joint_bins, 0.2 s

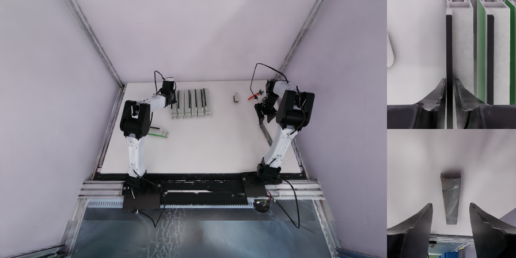R joints -15 120 90 -64 1 -24, 329 -413 52, -8 0 -100, 15 -99 -1, 46. L joints -19 128 90 -4 -13 -11, 547 153 55, 76 -2 -65, -3 -100 1, 7. Camera -145 29 852, 49 -1 -87, -7 -100 -3

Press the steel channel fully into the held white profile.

128 128 128 128 128 128 130 129 128 128 128 128 129 0
